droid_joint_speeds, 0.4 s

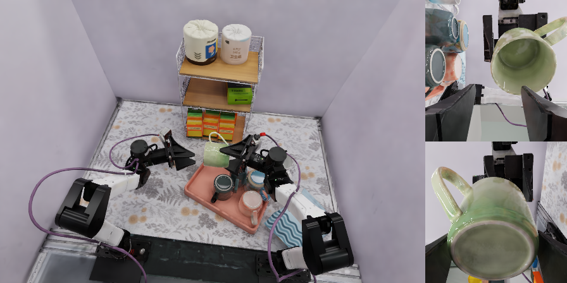R joints 18 84 44 38 -50 91, 308 -42 260, 37 93 -3, -4 -1 -100, 85. L joints -12 89 37 51 57 -91, 309 76 225, 37 -93 0, 1 0 100, 53. Camera -115 -27 968, 56 4 -83, 10 -99 3

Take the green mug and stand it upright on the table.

[0.00, 0.00, 0.00, 0.02, 0.00, 0.00, 0.25, 0.00, 0.00, 0.00, 0.00, 0.00, 0.00, 0.43]
